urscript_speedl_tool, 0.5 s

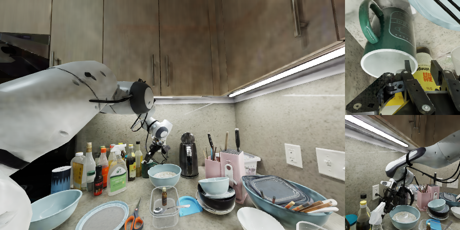R -202 283 829, -51 85 10, -20 0 -98, 35. Camera 403, 0 -8 100, 100 3 0

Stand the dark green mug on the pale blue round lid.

speedl(in_tool([0.000, 0.000, 0.025, 0.00, 0.00, 0.00]), a=5)
rq_move(153)
